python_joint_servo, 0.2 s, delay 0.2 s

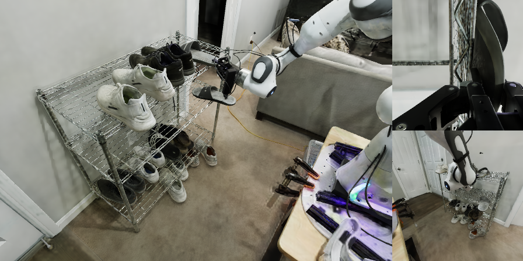R joints -56 58 38 -105 150 123 -104, 767 -220 148, 99 -10 4, -4 0 100, 16. Camera 220 673 661, 42 -58 -70, -79 -61 4
arm.servo_j([-0.977, 1.004, 0.661, -1.829, 2.623, 2.146, -1.810])
arm.gripper.move(0.016)

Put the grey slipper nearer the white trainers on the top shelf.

arm.servo_j([-0.989, 0.992, 0.664, -1.855, 2.622, 2.135, -1.812])
arm.gripper.move(0.060)
